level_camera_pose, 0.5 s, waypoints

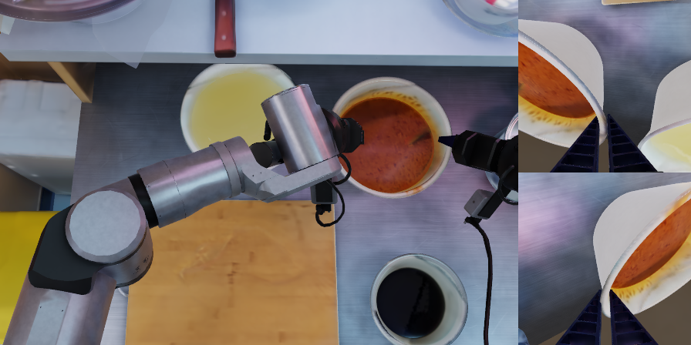R 332 862 291, -36 84 40, -90 -42 7, 12. L 127 861 306, 26 92 31, -97 25 6, 12. Camera 973, 0 97 26, 100 0 0
R583716323464584540410458507012 L532715327526592531403525506012

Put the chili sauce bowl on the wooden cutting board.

R583710323464584540410458507000 L532710326527591531404526507000
